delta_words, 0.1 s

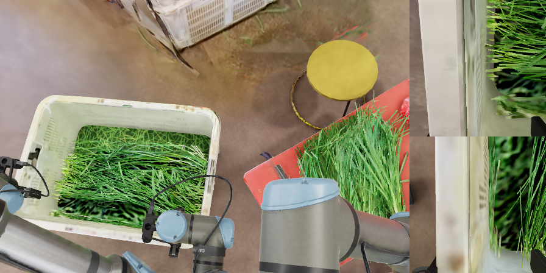R -239 1195 81, -15 99 2, 13 0 99, 88. L -780 1194 217, -1 100 -1, 99 1 -13, 87. Camera 1496, -12 94 32, 99 13 0

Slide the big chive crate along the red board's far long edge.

R right 3 up 4 away 10 tipaway 0 close 1 L right 1 up 4 ccw 1
